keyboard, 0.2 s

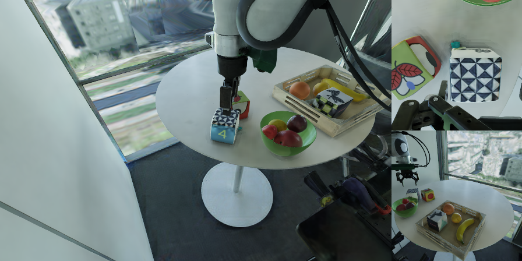R 73 363 455, 1 100 -1, -33 -1 -94, 88. Camera 496, -6 71 70, 100 9 0

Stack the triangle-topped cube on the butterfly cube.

> a6 f8 w4 x1
